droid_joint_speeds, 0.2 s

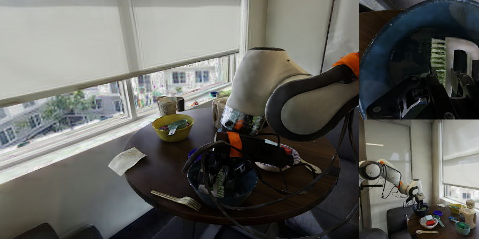R joints 13 8 11 -122 4 145 70, 575 257 36, 22 19 -96, 73 62 29, 23. Camera 298 622 412, 69 -62 -38, -69 -72 -8

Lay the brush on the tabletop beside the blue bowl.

[-0.02, 0.04, -0.02, 0.69, -0.04, -0.78, 0.04, 1.00]
